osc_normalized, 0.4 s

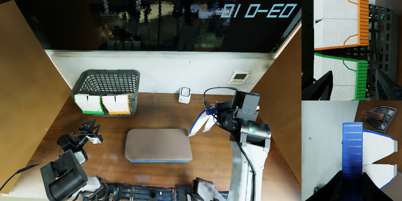R 281 -324 389, 75 -19 -63, -66 -19 -73, 27. L 328 326 185, 91 -42 -5, -7 -3 -100, 58. Camera -63 -19 862, 65 2 -76, 1 -100 -2

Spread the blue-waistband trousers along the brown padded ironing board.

[0.125, 0.339, 0.003, -0.005, 0.010, 0.332, 1.00, -0.026, 0.064, 0.024, 0.001, 0.004, 0.005, -0.10]
